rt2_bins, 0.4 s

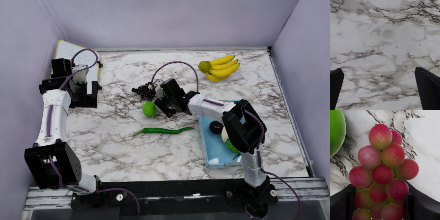R 390 11 34, 50 35 -80, 72 -68 16, 48. L 333 355 173, 46 -2 -89, -3 -100 1, 89. Camera -145 47 964, 49 -2 -87, -3 -100 0

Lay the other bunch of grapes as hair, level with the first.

0 128 129 134 128 127 128 244 128 128 128 128 128 128 0
